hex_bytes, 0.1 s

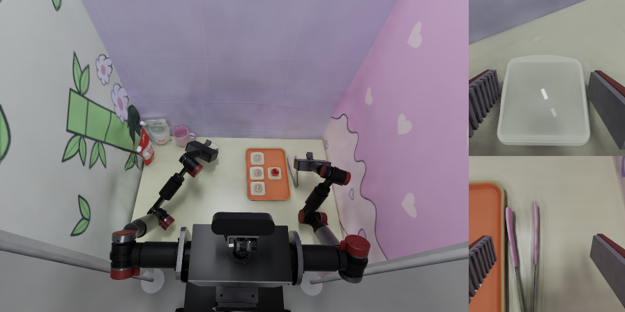R 367 1103 584, 3 82 57, 100 0 -5, 70. L -103 1190 713, 33 72 62, 88 1 -48, 63. Camera 1220, 2 87 49, 100 -2 0

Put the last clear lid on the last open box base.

80080080080080080000080080080080080080028C
